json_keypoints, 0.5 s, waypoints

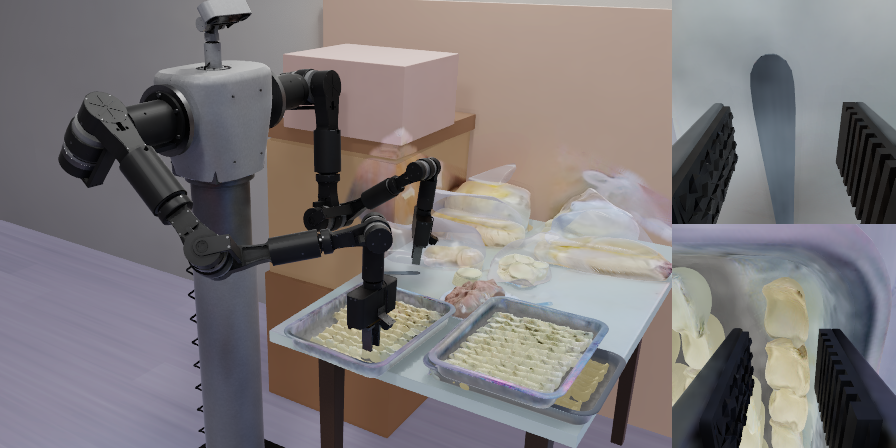R 562 -139 81, 0 -1 -100, -6 -100 1, 23. L 382 418 55, -10 -6 -99, 51 -86 0, 36. Camera 1325 -1425 912, -52 78 -34, 83 56 0
{"right": {"points": [562.5, -138.0, 201.3, 563.1, -117.7, 81.1, 560.7, -160.3, 81.4]}, "left": {"points": [393.8, 425.7, 174.4, 396.4, 394.1, 55.2, 367.6, 442.7, 55.1]}}

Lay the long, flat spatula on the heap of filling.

{"right": {"points": [562.6, -138.1, 201.0, 563.2, -117.4, 80.8, 560.8, -160.8, 81.2]}, "left": {"points": [388.6, 426.9, 170.9, 392.0, 394.7, 51.9, 361.7, 442.8, 51.6]}}
